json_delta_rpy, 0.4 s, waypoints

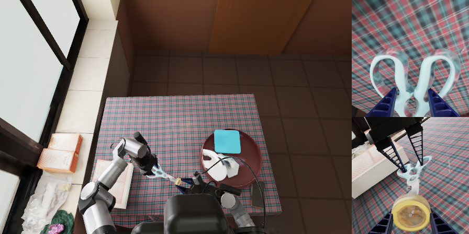R 303 -12 108, 44 84 -31, 75 -54 -38, 44. L 380 117 68, -14 -27 -95, 88 -47 0, 40. Camera 52 28 1324, 47 -3 -88, -4 -100 1

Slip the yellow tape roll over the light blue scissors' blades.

{"right": {"position": {"x": 15.4, "y": 24.0, "z": -8.6}, "rotation": {"roll": -0.5, "pitch": 0.3, "yaw": -0.5}, "grip": 0.00}, "left": {"position": {"x": 0.1, "y": -0.1, "z": 0.0}, "rotation": {"roll": 0.0, "pitch": -0.1, "yaw": 0.0}, "grip": 0.00}}
